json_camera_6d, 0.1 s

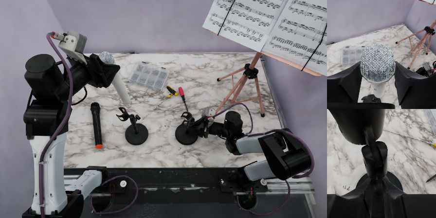R 120 81 954, -94 -19 28, 30 -83 47, 16. L -162 -134 628, 54 -69 49, 83 36 -43, 51. Camera 963, 0 -50 -87
{"right": {"position": [0.120, 0.081, 0.954], "rotation": [-0.142, -0.522, -0.841, 0.303, -0.832, 0.465], "gripper": 0.016}, "left": {"position": [-0.162, -0.134, 0.628], "rotation": [-0.118, -0.635, -0.763, 0.832, 0.356, -0.425], "gripper": 0.051}}

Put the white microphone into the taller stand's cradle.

{"right": {"position": [0.121, 0.084, 0.959], "rotation": [-0.159, -0.536, -0.829, 0.312, -0.824, 0.473], "gripper": 0.000}, "left": {"position": [-0.212, -0.128, 0.638], "rotation": [-0.161, -0.564, -0.810, 0.911, 0.230, -0.342], "gripper": 0.008}}
